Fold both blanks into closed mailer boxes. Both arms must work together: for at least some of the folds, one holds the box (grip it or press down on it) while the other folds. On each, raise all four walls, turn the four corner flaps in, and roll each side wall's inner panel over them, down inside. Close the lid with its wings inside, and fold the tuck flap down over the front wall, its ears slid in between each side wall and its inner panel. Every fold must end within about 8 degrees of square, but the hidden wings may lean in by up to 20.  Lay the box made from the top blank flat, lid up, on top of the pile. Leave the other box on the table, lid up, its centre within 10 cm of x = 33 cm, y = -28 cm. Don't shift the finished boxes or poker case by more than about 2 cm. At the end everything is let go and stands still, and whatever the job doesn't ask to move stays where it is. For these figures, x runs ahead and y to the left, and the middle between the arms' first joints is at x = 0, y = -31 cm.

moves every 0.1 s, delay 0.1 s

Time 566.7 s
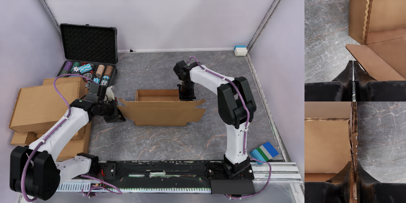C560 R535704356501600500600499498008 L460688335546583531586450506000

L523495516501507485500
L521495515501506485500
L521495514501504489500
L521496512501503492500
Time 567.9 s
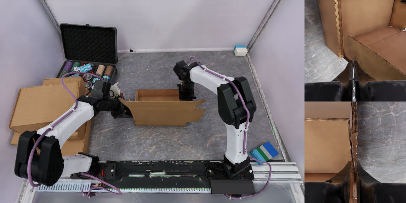C560 R535704356501600500600499497008 L470687338560575527578437501000

L508501508
L507501508
L507501508
L507501508
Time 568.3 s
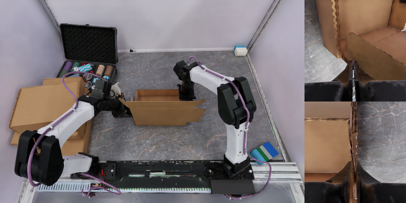C560 R535704356501600500600499497008 L471687339561575527577437502000

L507501507
L505500504
L503499502
hold
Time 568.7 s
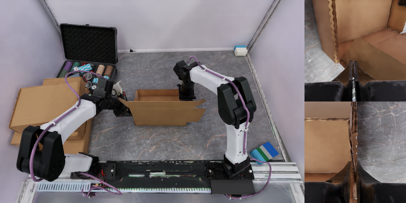C560 R535704356501600500600499497008 L472687341561574527577436502000

hold
hold
L500501498
L500501498
L500501498
hold
L500501498
hold
hold
hold
L499501498
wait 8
L487502491494503505500
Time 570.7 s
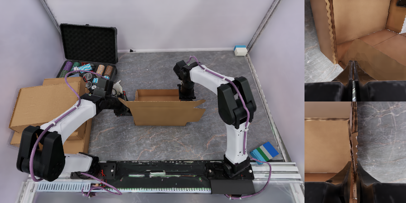C560 R535704356501600500600499497008 L473687341562574528576436501000

L475503482489506510500
L469500490484507516500
L468497502483507520500
L474497513482507522517
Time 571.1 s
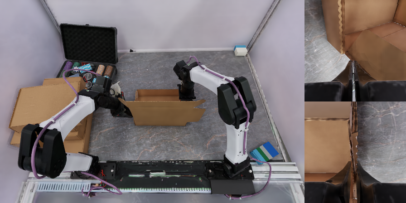C560 R535704356501600500600499497008 L468686339557580518581441504000

L477500515482506524517
L483503512482506525533
L488504509482506526518
L493505504482507526529
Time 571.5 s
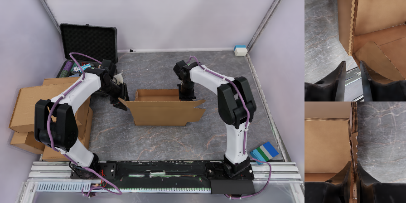C560 R535704356501600500600499497008 L465685348543590502590457508028

L497505499482508525518
L497506495482507524530
L497505492482507524518
L498505491484506523521
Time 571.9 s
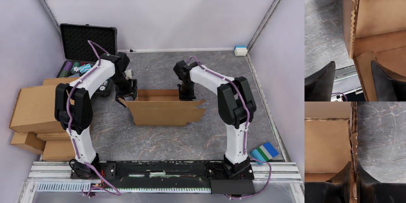C560 R535704356501600500600499497008 L468686352525596487597475504061

L498504490486505520509
L496503489489503517506
L494501490491502514500
L495501492493501512500
